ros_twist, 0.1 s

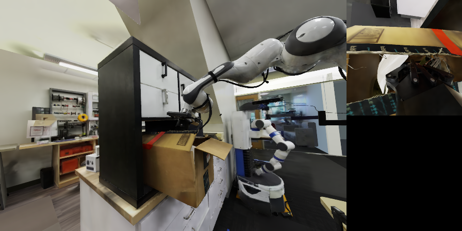R 716 50 225, 19 45 -87, 98 -9 16, 1. Camera 380 524 370, 57 -82 5, -82 -57 -5

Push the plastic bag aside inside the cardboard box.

twist: {linear: {x: -0.098, y: -0.001, z: 0.007}, angular: {x: -0.02, y: -0.02, z: 0.01}}
gripper: {position: 0.000}
